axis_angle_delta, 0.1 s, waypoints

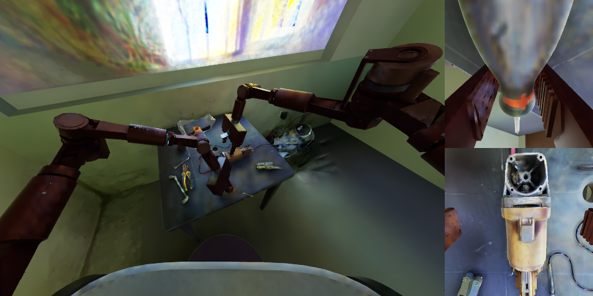R 613 -20 151, -12 20 -97, 92 38 -3, 92. L 421 -19 39, -12 -33 -94, 95 -31 -1, 26. Base. Camera 141 -1 663, 67 2 -74, 0 -100 -2

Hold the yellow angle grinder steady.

right position: 0.0 0.0 0.0; rotation: -0.91 -0.40 -0.05 0.2
left position: 0.0 0.0 0.4; rotation: 0.92 -0.37 -0.10 0.3; gripper: 0.0
base: 0.0 0.0 -0.1
